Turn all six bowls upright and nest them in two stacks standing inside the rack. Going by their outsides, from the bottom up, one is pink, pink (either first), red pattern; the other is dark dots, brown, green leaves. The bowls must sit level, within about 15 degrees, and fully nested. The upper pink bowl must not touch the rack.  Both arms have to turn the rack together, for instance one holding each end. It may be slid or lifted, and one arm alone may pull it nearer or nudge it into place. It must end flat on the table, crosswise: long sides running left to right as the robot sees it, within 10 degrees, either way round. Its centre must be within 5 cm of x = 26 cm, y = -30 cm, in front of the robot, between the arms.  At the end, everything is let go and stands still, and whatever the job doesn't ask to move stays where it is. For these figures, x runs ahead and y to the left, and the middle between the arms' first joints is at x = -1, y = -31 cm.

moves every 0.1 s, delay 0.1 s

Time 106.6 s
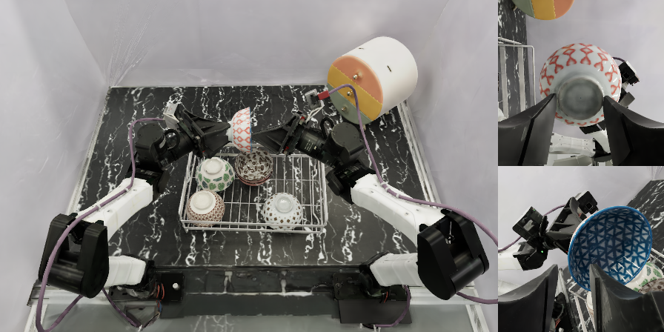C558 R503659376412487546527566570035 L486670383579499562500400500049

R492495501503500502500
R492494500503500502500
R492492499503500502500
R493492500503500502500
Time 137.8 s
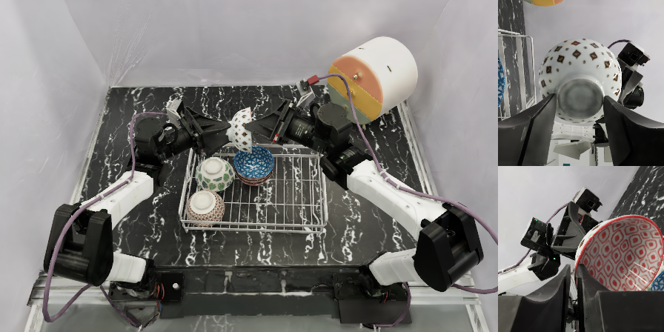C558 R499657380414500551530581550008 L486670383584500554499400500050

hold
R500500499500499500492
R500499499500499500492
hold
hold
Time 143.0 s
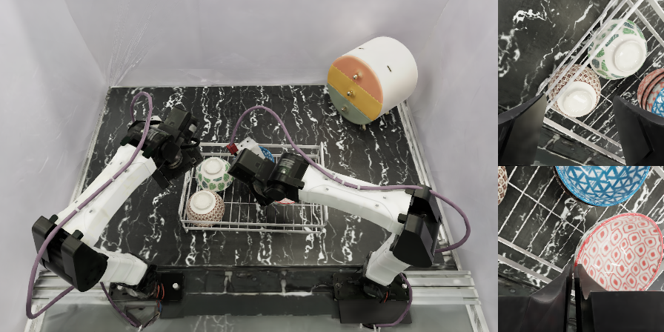C558 R509696355486584553582480554004 L452692364483588545579485560071

R522518493499503484497 L486507494495495514500
R522520493498503484497 L485507493495495514500
R523518493498503484497 L486506494496495513500
R524515494498503485497 L487504495497496511500
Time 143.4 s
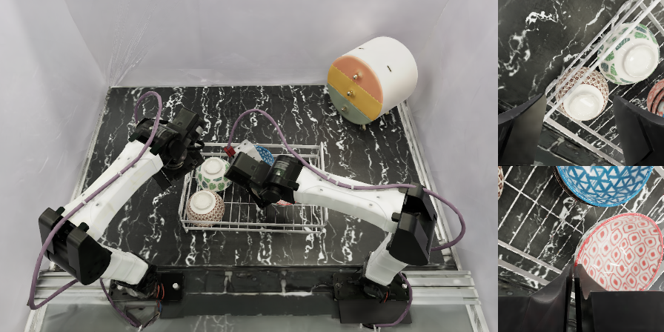C558 R508698355489584553581477554004 L451694363475587542578492563071

R525513494499503486497 L488502496498497510500
R525511493499502487497 L489501497498498508500
R525510493498502487497 L491501498499498507500
R524510492498502487497 L492501498498499507500
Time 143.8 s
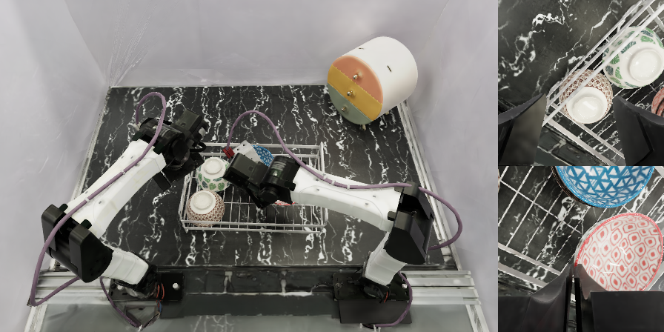C558 R508699355490584553581476554004 L450694363472587541577495564071

R525510493498502487497 L493501498499499506500
R524510493498502488497 L495500498499500504500
R521510493498502489497 L496500499
R517509494498501491497 L498500499
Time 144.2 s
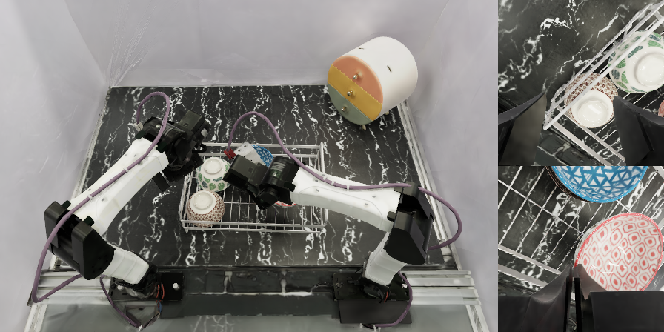C558 R510699355494584554580472553004 L449694362467586540576499564071

R512506495498501494497
R507503497498500496497
R503500499
hold
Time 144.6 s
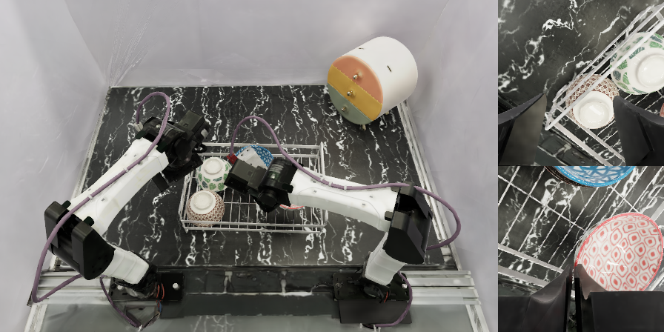C558 R514701353501586552579467553004 L448694362467585540576500565071

hold
R498498501
R498498501
R498498501
R498498501
R498498501
R498498501
R498498501
R498498501
R498498501
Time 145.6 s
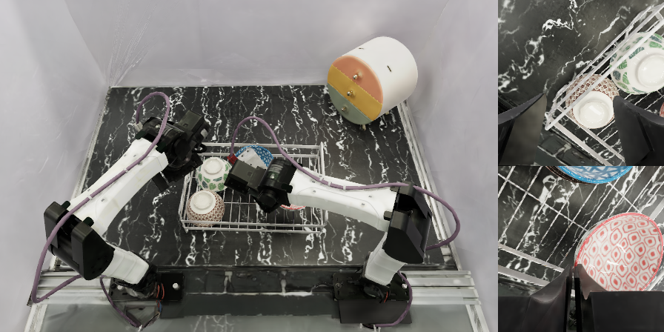C558 R515702353501586552578467553004 L448694362467585540576500565071

R497498500
R497498500
R498504501
R499511502501500502497
R499519501
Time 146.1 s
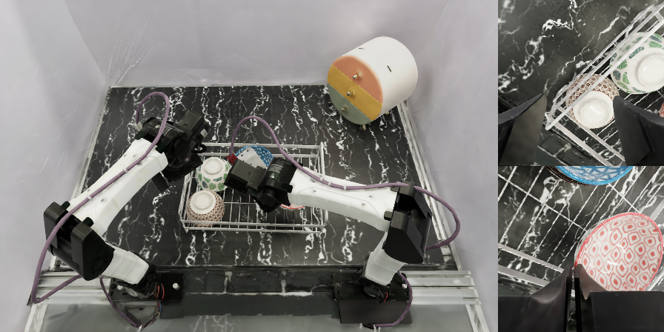C558 R514701353500585552579468552004 L448694362467585540577500564071

R501524500
R502523499
R501518500
R500515499
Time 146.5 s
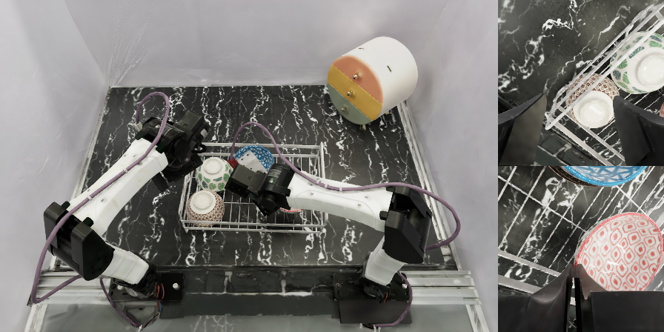C558 R514707353500585552579468553004 L448694362467586540577500564071

R501515499
R502515498
R503513498
R503513498
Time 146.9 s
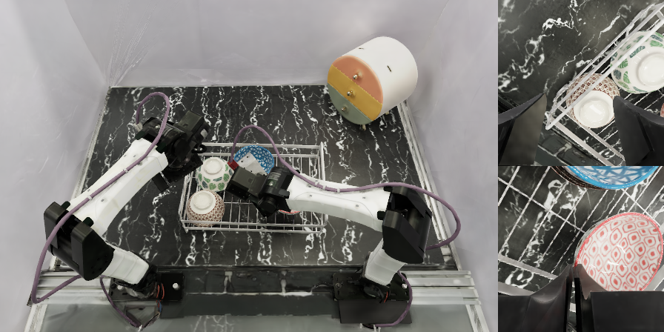C558 R513709353499585553579468552004 L448694362467586540577500564071

R504514498
R504513498
R504511498
R504509498
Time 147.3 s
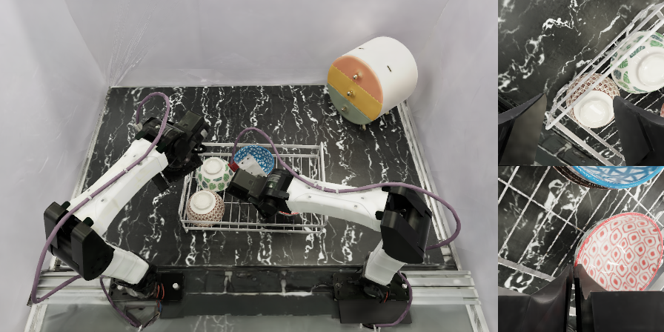C558 R513711353499585553579469552004 L448694362467586540577500564071

R504508498
R504508498
R505508498
R504507498
